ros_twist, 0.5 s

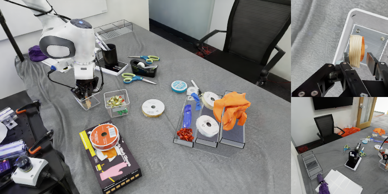R 386 -22 55, -15 12 -98, 93 36 -10, 35. Camera 234 -709 631, 42 61 -67, 80 -60 -4

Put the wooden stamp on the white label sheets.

twist: {linear: {x: 0.000, y: 0.000, z: 0.000}, angular: {x: 0.01, y: -0.01, z: 0.01}}
gripper: {position: 0.036}
